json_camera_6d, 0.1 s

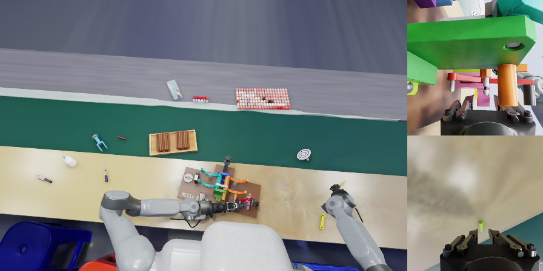R 729 280 1214, 54 -6 84, -60 -72 33, 23. L 213 355 1144, 99 -3 13, 10 -43 -90, 38. Camera 1256, 1 -45 -90
{"right": {"position": [0.729, 0.280, 1.214], "rotation": [-0.588, 0.687, 0.428, -0.605, -0.724, 0.331], "gripper": 0.023}, "left": {"position": [0.213, 0.355, 1.144], "rotation": [-0.078, -0.903, 0.423, 0.102, -0.429, -0.897], "gripper": 0.038}}

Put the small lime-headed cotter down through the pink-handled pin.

{"right": {"position": [0.733, 0.282, 1.219], "rotation": [-0.574, 0.698, 0.428, -0.611, -0.713, 0.344], "gripper": 0.024}, "left": {"position": [0.213, 0.355, 1.144], "rotation": [-0.078, -0.903, 0.423, 0.102, -0.429, -0.897], "gripper": 0.039}}
